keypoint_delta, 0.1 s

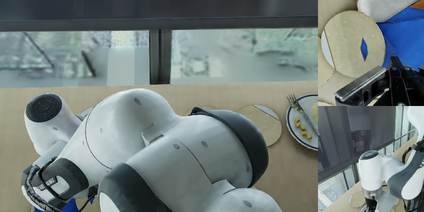R -213 1141 500, -1 100 -1, -100 -1 5, 2. Camera 1211, 0 85 53, 100 0 0

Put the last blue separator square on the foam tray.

R471507504497500503506500503
